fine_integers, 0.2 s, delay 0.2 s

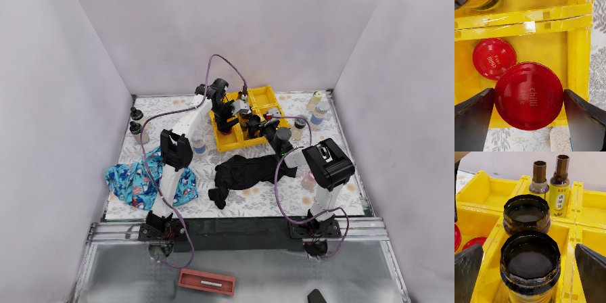R 450 -95 159, 90 44 7, 44 -90 0, 86. L 451 38 120, 10 -48 -87, -99 -13 -4, 65. Camera -188 19 949, 51 2 -86, -1 -100 -3
45007,-9511,15900,-18906,-4375,-20282,8585,45088,3805,12042,20826,-18364,5760,6507

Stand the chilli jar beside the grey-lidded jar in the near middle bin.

36861,-13499,18915,-19947,-4675,-19269,9060,45201,3822,12030,20871,-18275,5798,2448
